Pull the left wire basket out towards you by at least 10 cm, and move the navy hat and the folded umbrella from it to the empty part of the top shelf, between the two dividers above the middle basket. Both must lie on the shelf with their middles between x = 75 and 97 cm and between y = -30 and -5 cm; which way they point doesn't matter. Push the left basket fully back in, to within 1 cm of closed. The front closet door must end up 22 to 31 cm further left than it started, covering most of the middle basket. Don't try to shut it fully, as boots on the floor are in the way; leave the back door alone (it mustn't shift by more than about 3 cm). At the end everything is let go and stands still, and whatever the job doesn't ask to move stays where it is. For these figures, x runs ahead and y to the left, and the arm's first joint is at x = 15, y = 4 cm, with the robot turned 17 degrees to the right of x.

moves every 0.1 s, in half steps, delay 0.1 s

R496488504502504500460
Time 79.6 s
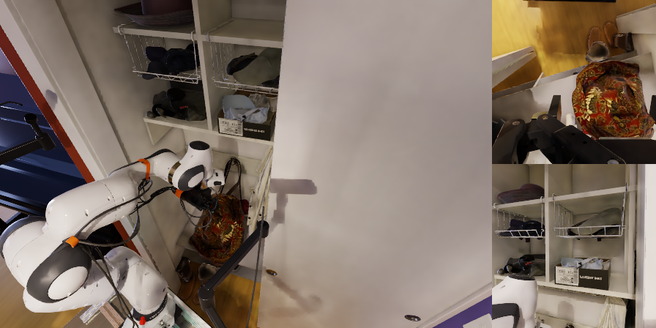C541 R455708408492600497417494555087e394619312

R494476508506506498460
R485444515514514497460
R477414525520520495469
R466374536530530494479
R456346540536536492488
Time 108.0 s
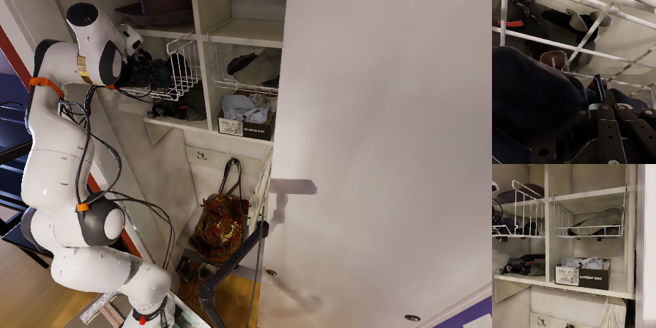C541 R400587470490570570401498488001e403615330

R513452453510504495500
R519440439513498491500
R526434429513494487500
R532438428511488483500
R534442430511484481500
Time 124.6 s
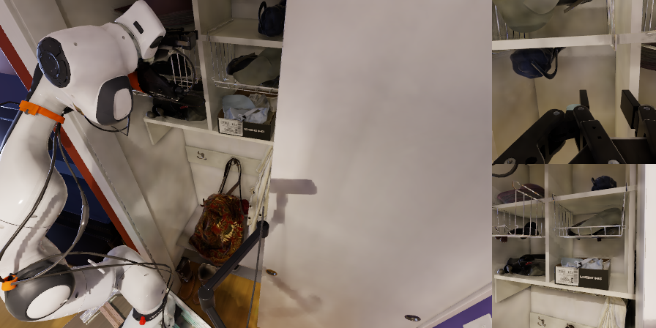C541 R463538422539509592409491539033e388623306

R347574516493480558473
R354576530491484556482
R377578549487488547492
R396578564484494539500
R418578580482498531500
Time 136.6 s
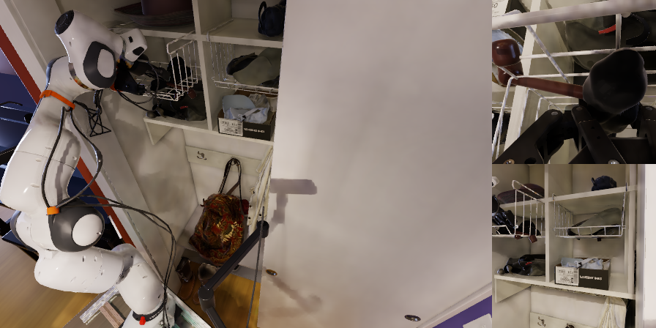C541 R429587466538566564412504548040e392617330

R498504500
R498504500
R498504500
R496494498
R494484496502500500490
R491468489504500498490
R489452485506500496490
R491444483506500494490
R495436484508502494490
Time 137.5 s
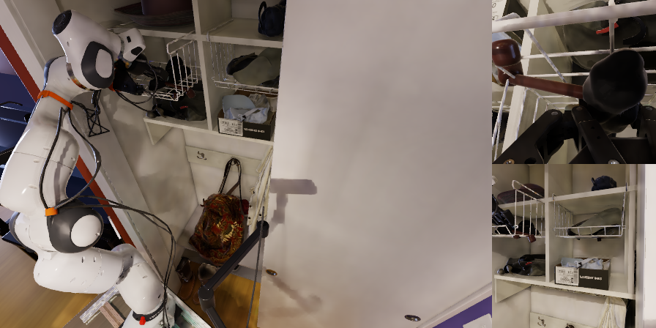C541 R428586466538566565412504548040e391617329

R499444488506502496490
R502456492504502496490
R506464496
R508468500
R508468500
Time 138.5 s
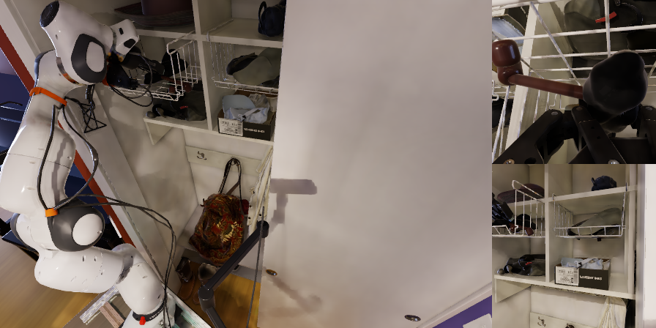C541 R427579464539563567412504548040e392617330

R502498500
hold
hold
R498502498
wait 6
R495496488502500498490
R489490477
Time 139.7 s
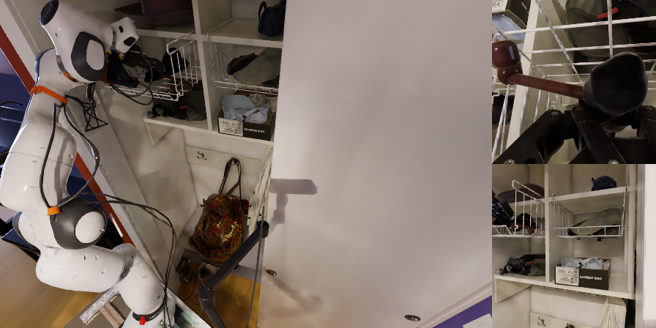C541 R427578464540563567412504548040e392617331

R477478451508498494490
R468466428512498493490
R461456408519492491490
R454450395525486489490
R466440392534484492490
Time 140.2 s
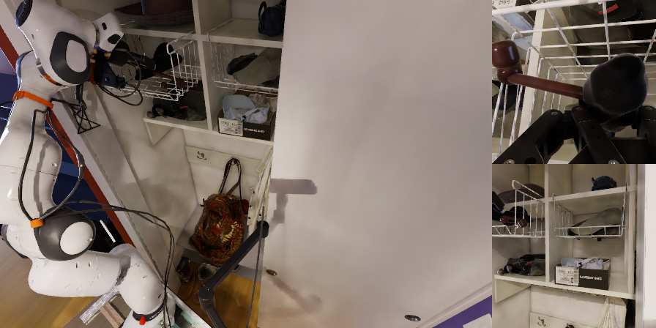C541 R423571455543557570413505549040e388619324

R480436393540484494490
R506428398548488501490
R523422403554490507490
R549420415556490509490
R566422424554488509490
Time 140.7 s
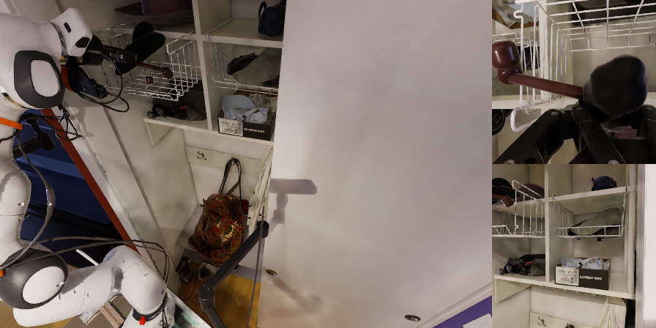C541 R420555435541534585411494545040e382625306

R592430437546484507490
R611438448540480502490
R626444463534478500490
R636450475528478498490
R640462502522480497490
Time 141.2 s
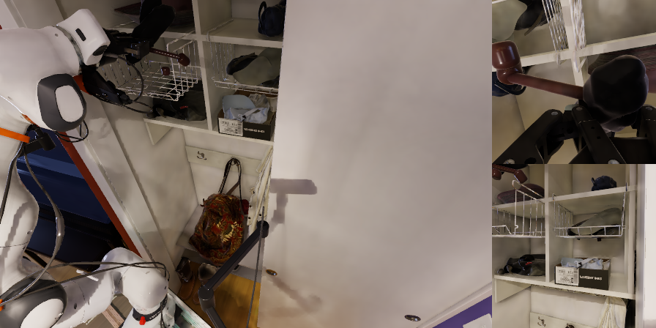C541 R438540421536511593409482538040e386628296

R641470526516484495490
R643478550512488495490
R645480566510490493490
R629476587508490492490
R617472603506492492490
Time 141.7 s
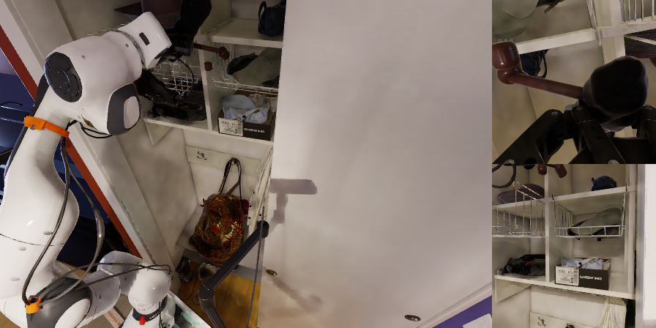C541 R466537423532503595407481532040e399624298

R591468625504492492490
R574466642504494492490
R562464654504494492490
R557464659504494492490
R556462655505496488490
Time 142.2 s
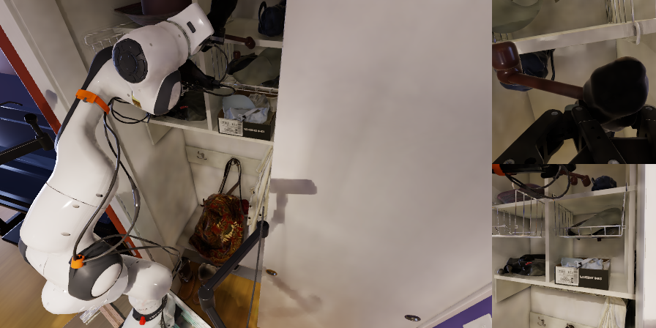C541 R481536442530503595406484530040e411618314

R552460651503496486490
R546460643503498482490
R539462636501498480490
R527472624497498480490
R520482613495496480490
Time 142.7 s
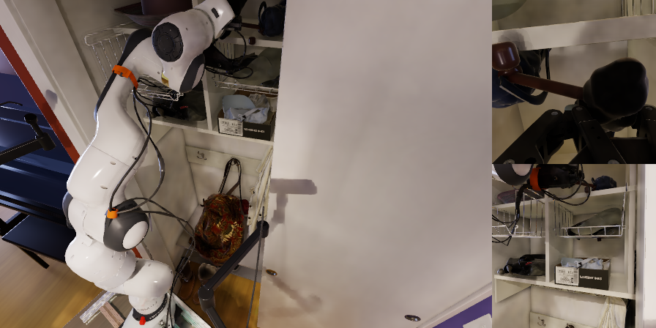C541 R491534465530502595405491530040e419616338

R511492591493496484490
R506502570491496487490
R503512548488498493490
R502520532486498497490
R501528524486498499490
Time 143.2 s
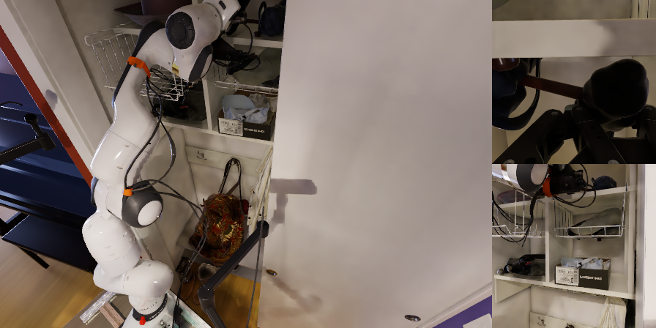C541 R494535478530506595405499530040e423618354

R503534522486498501490
R503538522486498503490
R505542522486498503490
R505538522488500503490
R505532520490500503490
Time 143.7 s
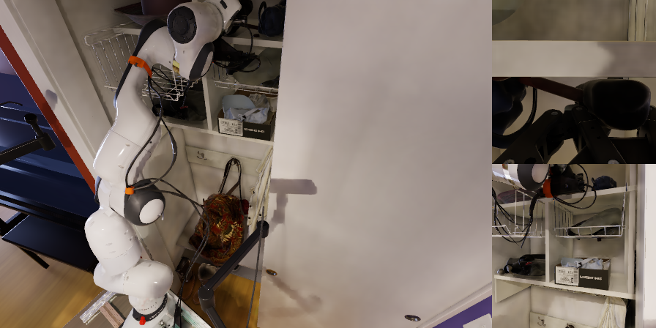C541 R494540479528514595404500529040e424619356

R505522516494500502490
R503518514
R503514514496500502530
R503514512496500502530
R503514512496500502530
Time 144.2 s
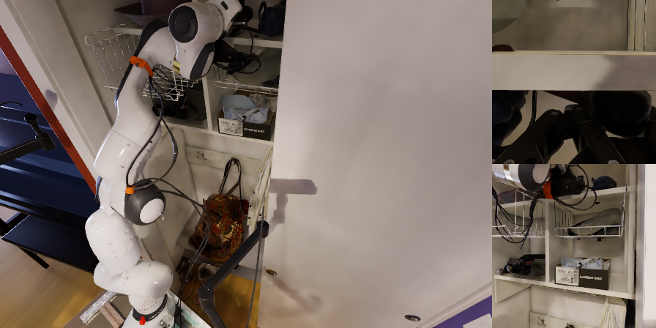C541 R494541480528516595404500528044e424619357

R503512512498502502522
R501510514498500502513
R501508512
R500506508
R498504506
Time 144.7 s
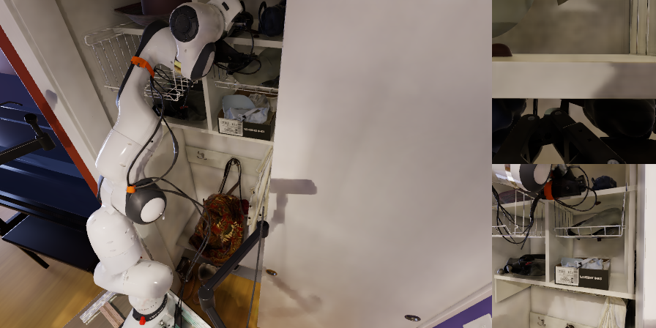C541 R495542481529517594404500529071e424620357

R498504504
R496504502
R496502502
R496502502
hold
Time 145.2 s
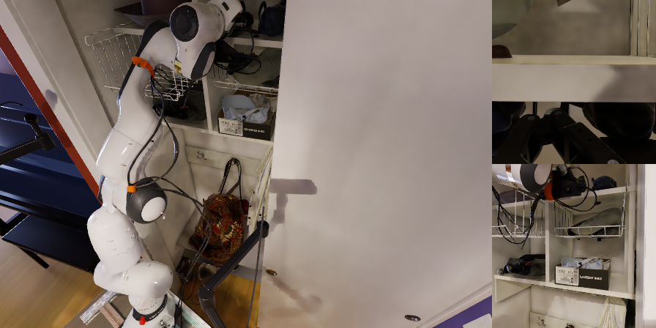C541 R495543481529517594404500529071e424620358

hold
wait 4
R497498486
R494496472502500498500
R483490439504500498500
R473484408506500496500
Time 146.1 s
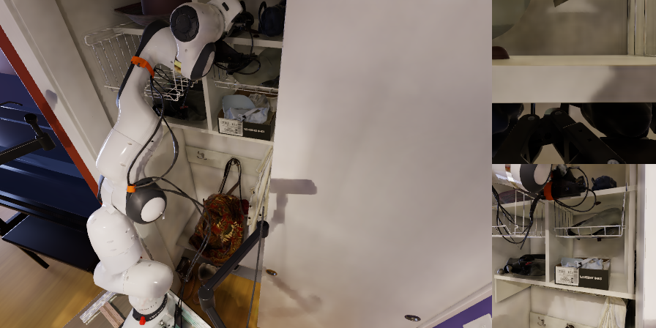C541 R494543481528517594404499529071e424619356

R461480380508500496500
R447480363508498496500
R434496352508496496460
R424512350506496496460
R412536343504496498460
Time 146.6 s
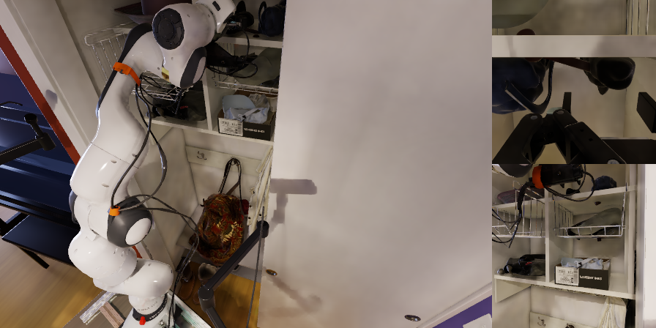C541 R491537461530512595405500530063e419616336

R405554337502498498460
R395568336500500496460
R389578338500500496462
R373592361498502496471
R362602382496504496480
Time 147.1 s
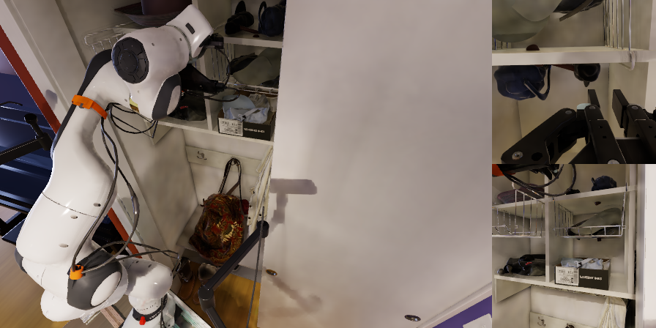C541 R477544434527512596404497527016e409621305

R349614410494506496490
R344620427492506494500
R345622441492508494500
R351622448492508494500
R358620468492510496500
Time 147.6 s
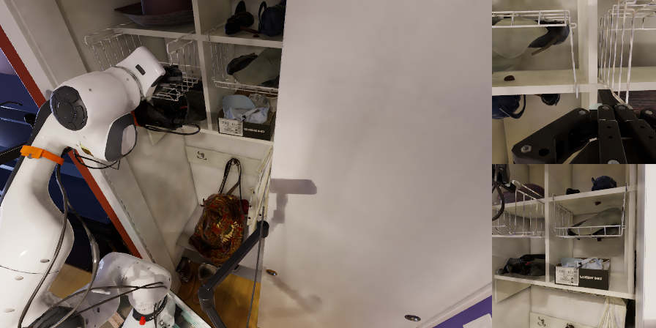C541 R450561420524516596403497525000e395634284

R365620487492510496500
R381608513492510496500
R396594532494510496500
R421564548498510494500
R441536559500510494500
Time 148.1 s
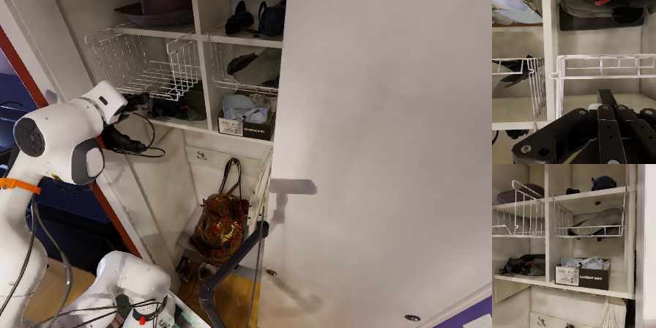C541 R425581421524522595403498525000e384646276

R463514554502510494500
R477500547504508494500
R490492532504506494500
R495490522504506494500
R495488514504504496500
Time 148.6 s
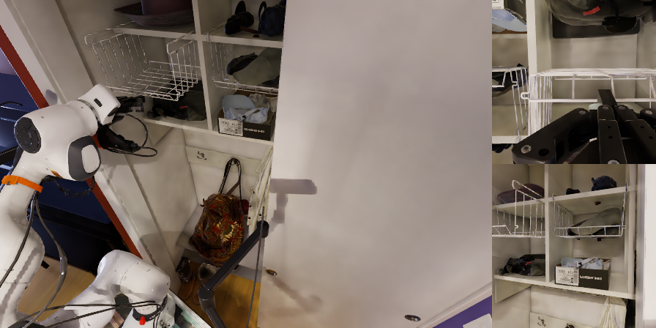C541 R419586429526523594404499527000e380645278

R493486510504504494500
R494486508504504494500
R494486508504504494500
R496488508504504496500
R498492506
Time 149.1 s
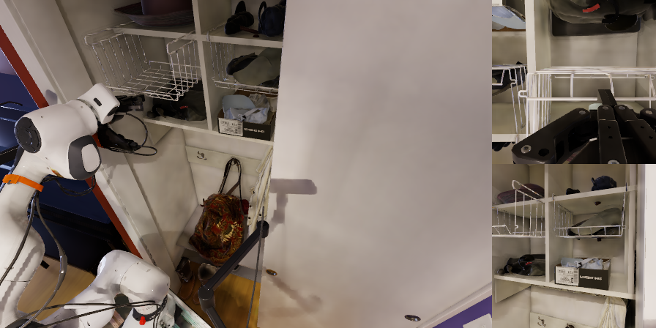C541 R419585429526522594404499527000e380645279

R500494504
hold
hold
hold
hold
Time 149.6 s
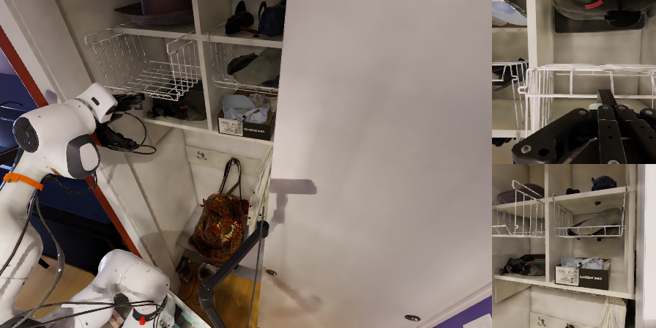C541 R418585430529520594404500529000e378645280

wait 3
R502502508
R505502516
R512502539
R517502557
R524502581
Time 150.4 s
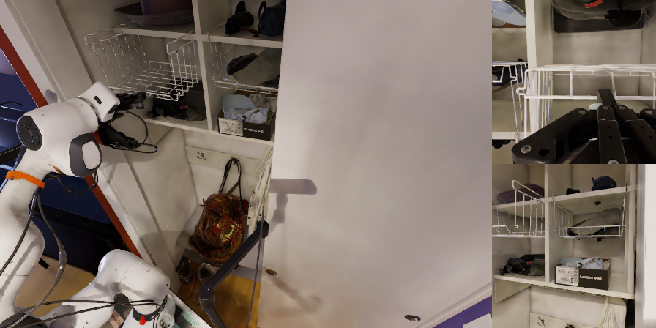C541 R419585432528521594404500529000e378643281

R527500598
R530498610
R533498620
R533498622
R533498624
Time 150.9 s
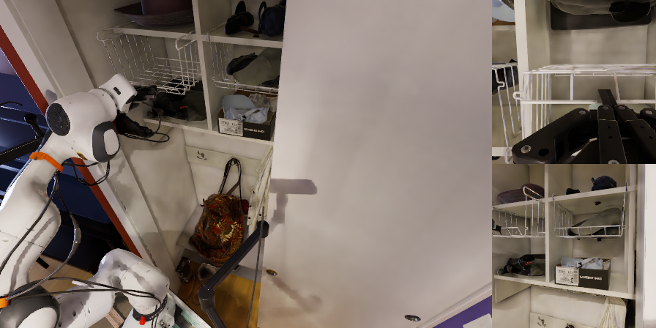C541 R424585448528520594404498528000e382633291

R532498612
R528498602
R522498579
R515498561
R508498540498502494500
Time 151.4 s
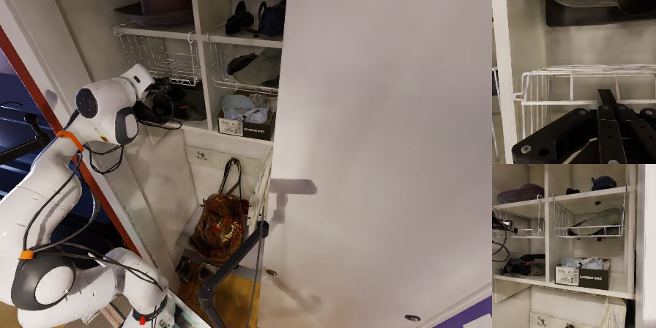C541 R430585466527521594404497528000e386624305

R505498526498502494500
R501498514498502494500
R500498508498502494500
R498498504498502494500
R498498504498502494500
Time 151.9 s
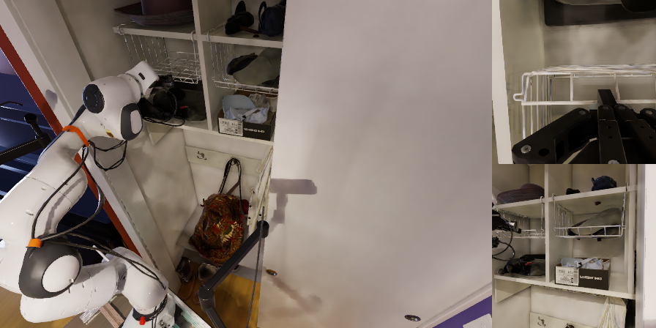C541 R431585470527521594404497528000e387622309

R498498502498502494500
R498498502498502494500
hold
hold
hold
hold
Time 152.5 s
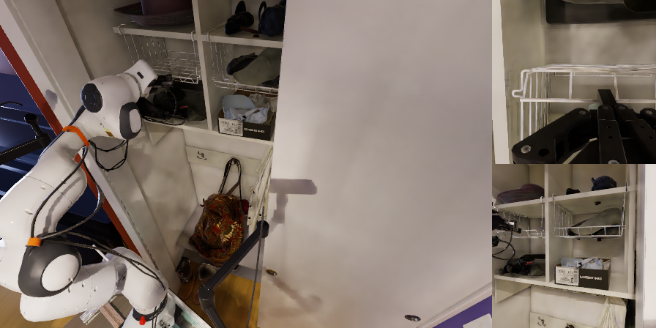C541 R431585471528521594404500529000e387622310

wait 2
R499504490
R497508480498500502500
R494514456494500502500
R494522432490500503500
R495542402486502507500
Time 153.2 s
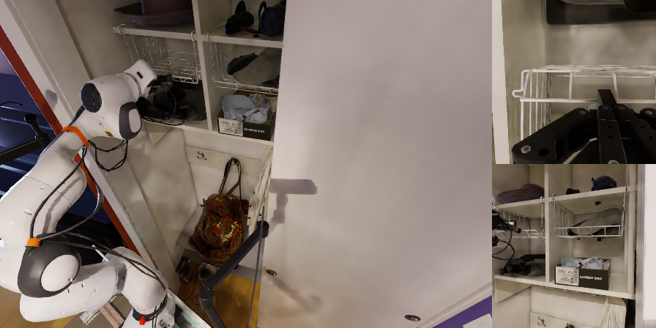C541 R431585470529522593404500529000e386623309

R499562380481504511500
R505592370479510517500
R513616367479514523500
R525642375478520529500
R536660384478526533500
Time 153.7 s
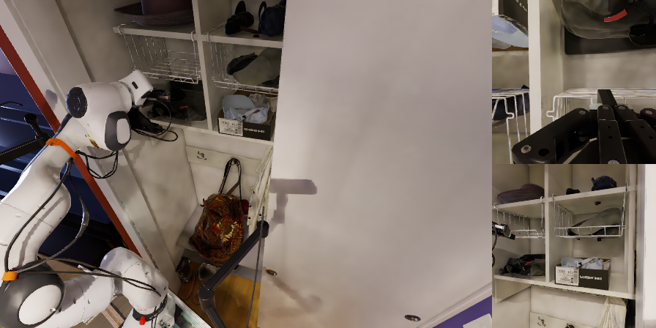C541 R433595453533535588407497536000e381629298

R546672390478530535500
R552676395480534535500
R554676397480534537500
R552674399480534537500
R550672399480532537500
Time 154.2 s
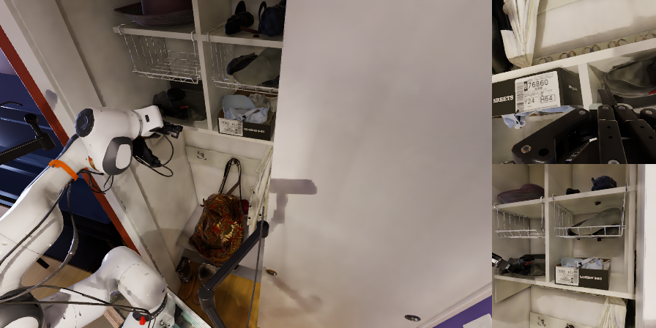C541 R441621438540553575417487553000e373638291

R546670400482532537500
R543670402482532537500
R543670404482532537500
R541668406482532537500
R541668406484532537500
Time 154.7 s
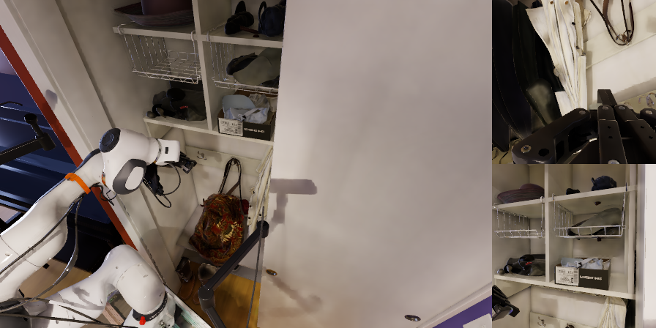C541 R453654420541573554438480576000e364645290

R539668408484532537500
R539668410482532537500
R537668412482532539500
R539668414482530539500
R539668416482530539500
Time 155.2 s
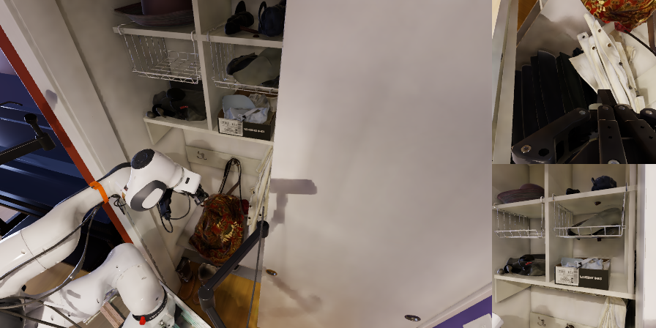C541 R463683404534587534462480590000e360645295

R541668418480530539500
R540668420480532539500
R542668422480532539500
R544666426480532537500
R546664430480530537500
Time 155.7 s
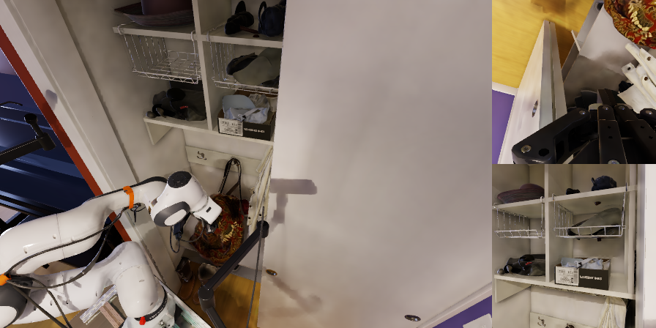C541 R472712387520597516487487598000e363636307

R539646440484526533500
R533630450486522531500
R522598465491516526500
R515572477493512520500
R509540490495506512500
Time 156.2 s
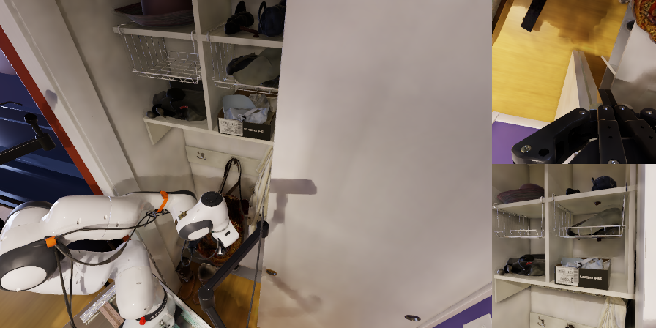C541 R479735376504600503505496600000e379622322

R504520498498504506500
R500510502
R496504502
R494504500
R494504500
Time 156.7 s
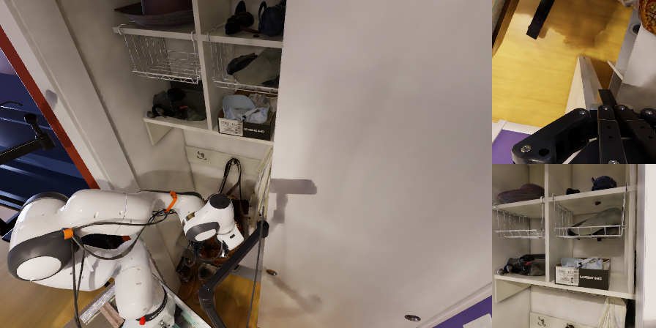C541 R480739375500600501508499600000e386619326

R492504500
R492504500
R492504500
R494504500
R494504502
R496502502
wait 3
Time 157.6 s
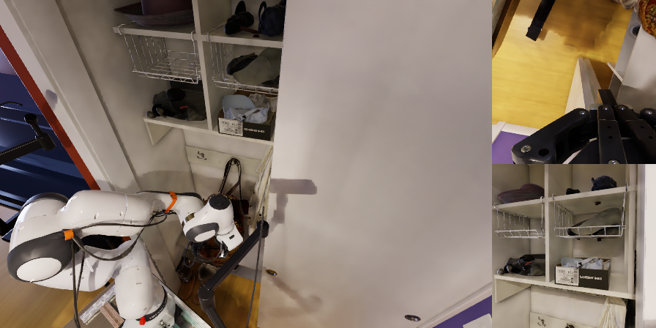C541 R479739375500600502508498600000e386619325

R498500500502498502500e500500498
R494504504506498506500e510498499
R485514509511498515500e526492499
R477522517519498527500e548486503
R469532526526498537500e572482510
R466540532531498548500e597478517
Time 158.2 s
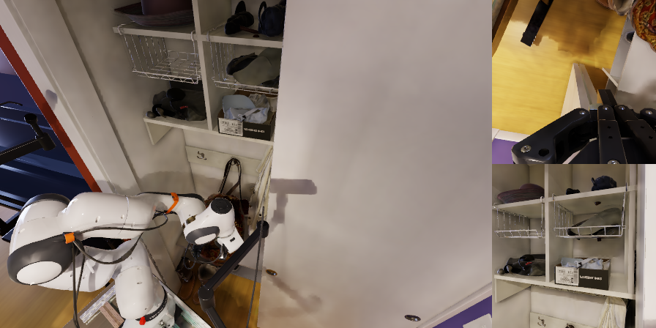C541 R478741376495600507507494600000e388618324

R468542538537498552500e619476527
R476542545543500554500e636478538
R489542545547504553500e650484548
R506544544549508549500e657492559
R524546539552512543500e662500569
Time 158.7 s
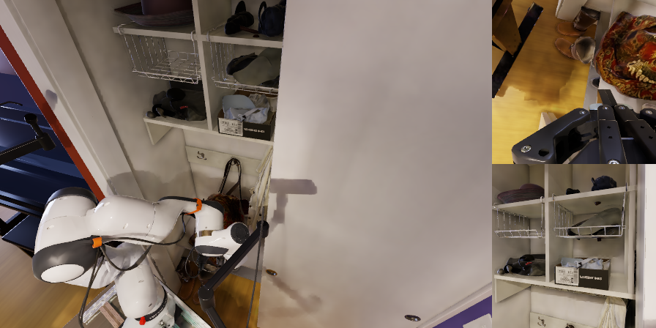C541 R470748381468589532513471595000e404616326

R546548531550518533500e662510579
R571552518549522521500e657522589
R594556503546526509500e649532594
R613558486540528496500e643540598
R632560467535530484500e631548599
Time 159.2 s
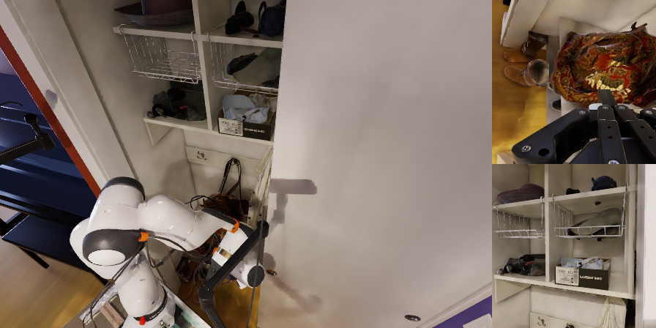C541 R477756384462569562531447579000e427617336

R647558452526530471500e616554605
R656552438516526461500e602558608
R658544429509522454500e588562605
R656534422501518450500e577562600
R649524422497514450500e565560594
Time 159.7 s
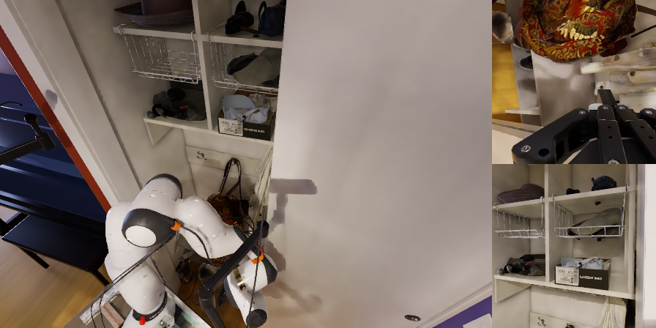C541 R500764372489564576533430563000e444624349

R634514427493510452500e555558585
R616506436492506456500e544552575
R595500451492502464500e535546564
R570500470493500474500e527538550
R549500487497498484500e520528537
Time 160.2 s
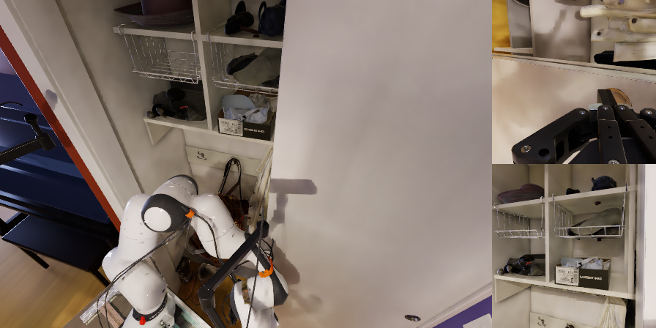C541 R520766359512567574519426564000e450630359

R532502500499498490500
R526502505500498492500
R522500505502498494500
R522500505502500494500
R522498505502500494500
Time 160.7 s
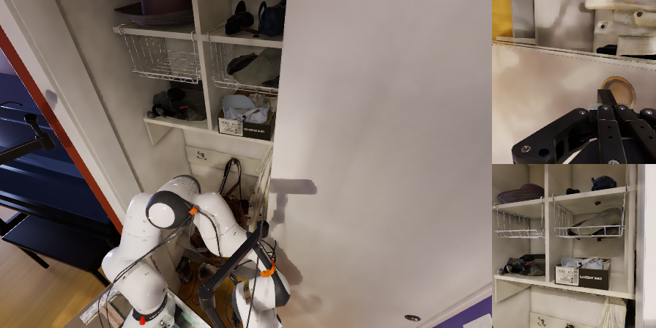C541 R522766357514567572516426566000e452632362

R518500503
R512502501
R506502500
hold
hold
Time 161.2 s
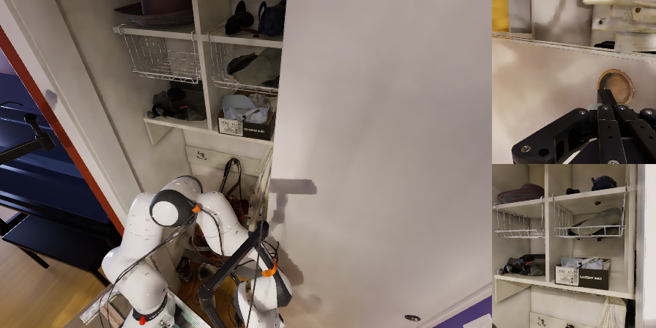C541 R525766358515567573514426565000e453634364

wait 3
R501500510
R505504520
R510510537
R513516553
R515522559
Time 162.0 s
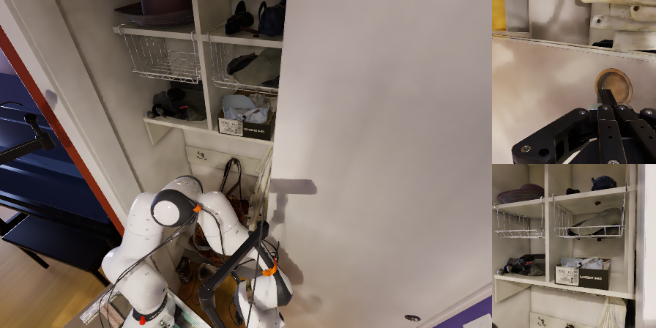C541 R526766360516566574514425564000e453634365

R517528557
R515530547494500502500
R514530537494502504500
R511526525494502504500
R511520523496502504500
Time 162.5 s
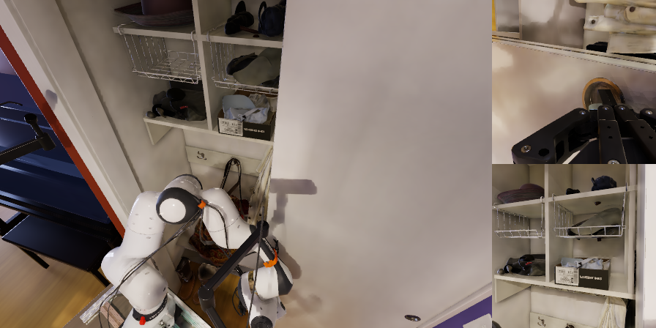C541 R528769369516565574512424564000e453636368

R509514519
R507508514
R503504510
R499502510
R487502513
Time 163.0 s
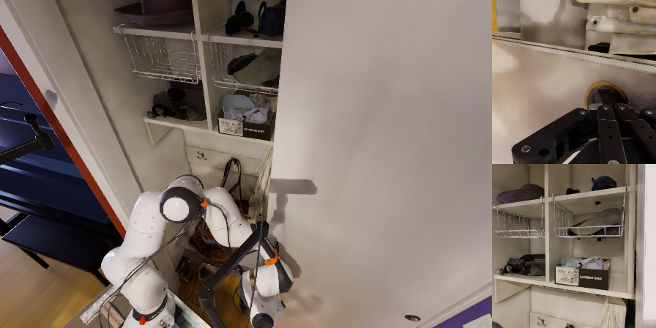C541 R529771371515565574512424564000e454638370

R479502517
R461502522
R449500525500502502500
R426498530502498502500
R404498537504492504500
R385498544506488504500
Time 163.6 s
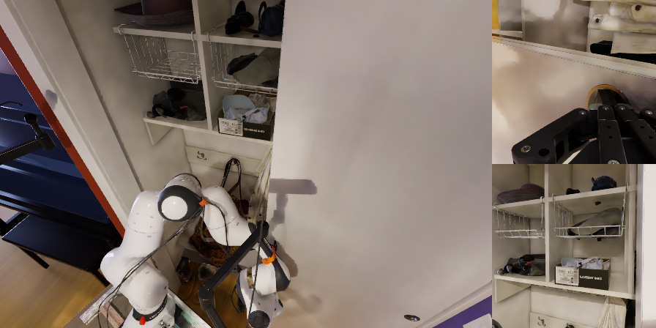C541 R527772372517566573512425565000e452637370

R371498547508486504500
R365498549508486504500
R363498549508486504500
R365498549508484504500
R367498549508484504500
